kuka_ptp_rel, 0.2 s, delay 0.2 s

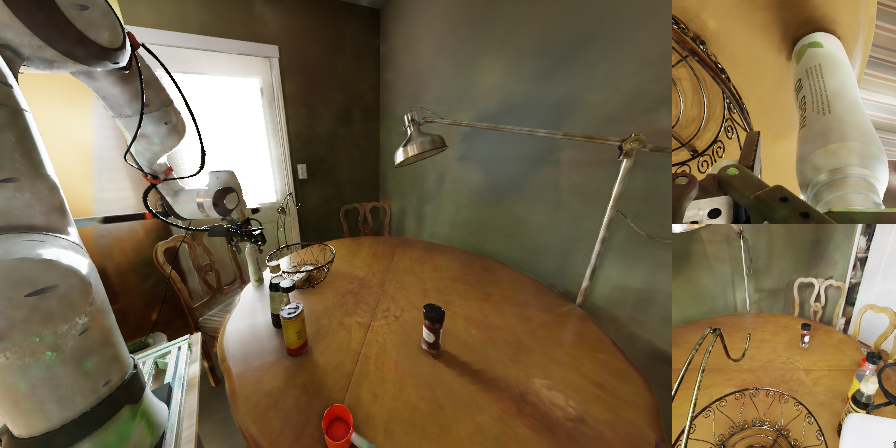R joints 23 0 30 -147 -2 161 0, 306 413 156, 14 19 -97, -81 59 0, 88. Camera 221 -398 466, 52 81 -27, 83 -55 -6

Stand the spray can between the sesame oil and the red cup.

PTP_REL {A1 -0.03, A2 0.05, A3 0.03, A4 0.00, A5 0.02, A6 0.03, A7 -0.02}
GRIP(88.0)
